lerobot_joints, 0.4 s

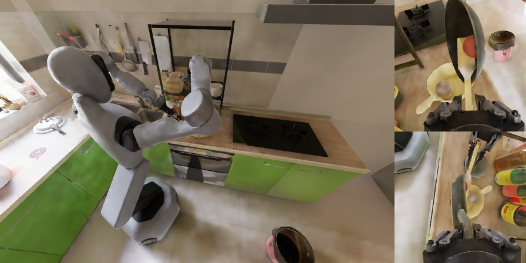R joints -82 -35 71 103 34 -3 -83, 436 -264 355, 24 13 -96, 83 49 27, 16. L joints 120 59 -70 -114 -88 1 3, 437 -91 157, 22 -73 -64, -98 -15 -16, 24. Camera -219 -652 861, 61 38 -69, 52 -85 0
{"right_j1.pos": -82.1, "right_j2.pos": -34.7, "right_j3.pos": 71.3, "right_j4.pos": 103.2, "right_j5.pos": 33.8, "right_j6.pos": -3.0, "right_j7.pos": -82.8, "right_grip.pos": 18, "left_j1.pos": 120.0, "left_j2.pos": 59.3, "left_j3.pos": -70.4, "left_j4.pos": -114.0, "left_j5.pos": -87.9, "left_j6.pos": 1.0, "left_j7.pos": 3.3, "left_grip.pos": 27}

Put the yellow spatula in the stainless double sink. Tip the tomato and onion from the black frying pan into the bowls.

{"right_j1.pos": -80.3, "right_j2.pos": -41.4, "right_j3.pos": 65.5, "right_j4.pos": 100.1, "right_j5.pos": 39.0, "right_j6.pos": -0.1, "right_j7.pos": -80.4, "right_grip.pos": 0, "left_j1.pos": 120.4, "left_j2.pos": 58.5, "left_j3.pos": -70.1, "left_j4.pos": -114.2, "left_j5.pos": -87.1, "left_j6.pos": 0.0, "left_j7.pos": 2.4, "left_grip.pos": 0}
